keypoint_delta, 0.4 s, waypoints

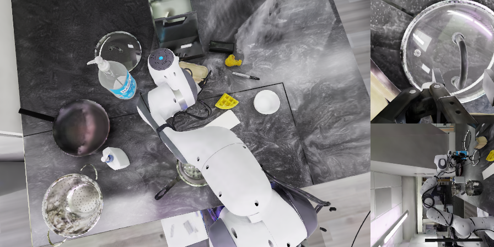R -71 830 255, 1 100 2, -78 2 -62, 44. Camera 935, -2 99 15, 100 2 0

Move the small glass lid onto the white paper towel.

R491545501501500500498498490
